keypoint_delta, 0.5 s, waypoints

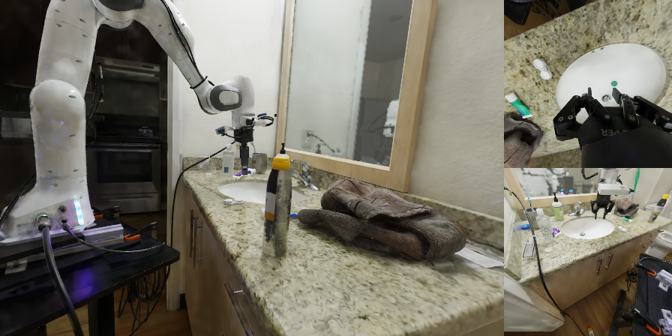R -20 163 948, 7 100 3, -4 -3 100, 54. Camera 242, 1 15 99, 100 -5 0

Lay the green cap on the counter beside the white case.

R576669623446496496492505481
